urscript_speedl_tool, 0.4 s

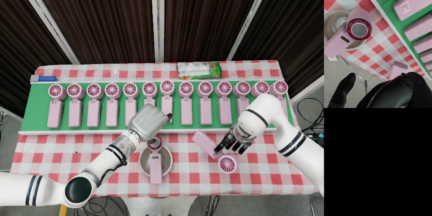R 191 739 136, -80 58 -15, 49 77 41, 28, tips -28 99 110, -47 121 132, -42 84 79, -49 82 58, -69 84 49. L -6 667 185, 44 88 -15, 59 -16 79, 68, tips 19 86 127, 36 141 141, 40 86 94, 46 86 65, 62 90 52. Camera 889, 0 93 37, 100 0 0

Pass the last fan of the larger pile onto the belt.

speedl(in_tool([0.100, -0.139, 0.123, 0.76, -0.12, -0.19]), a=5) # right
rq_move(236) # right
set_thumb([0.000, 0.000, 0.000]) # right
set_index([0.000, 0.000, 0.000]) # right
set_middle([0.000, 0.000, 0.000]) # right
set_ring([0.000, 0.000, 0.000]) # right
set_little([0.000, 0.000, 0.000]) # right
speedl(in_tool([-0.041, 0.017, 0.004, -0.11, 0.07, 0.36]), a=5) # left
rq_move(74) # left
set_thumb([0.000, 0.000, 0.000]) # left
set_index([0.000, 0.002, 0.000]) # left
set_middle([0.000, 0.000, 0.000]) # left
set_ring([0.000, 0.000, 0.000]) # left
set_little([0.000, 0.000, 0.000]) # left
